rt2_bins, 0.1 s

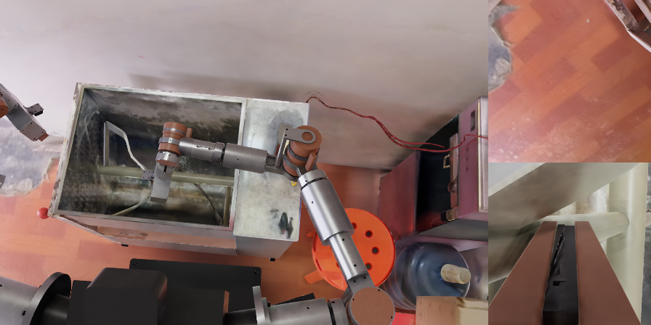R 347 93 -57, 4 24 -97, 100 -5 3, 0. L 464 456 30, 0 0 -100, -68 -73 0, 72. Camera 34 -179 1265, 28 2 -96, 7 -100 0

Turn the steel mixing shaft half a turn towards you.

0 124 128 126 128 128 128 255 128 128 128 128 128 128 0
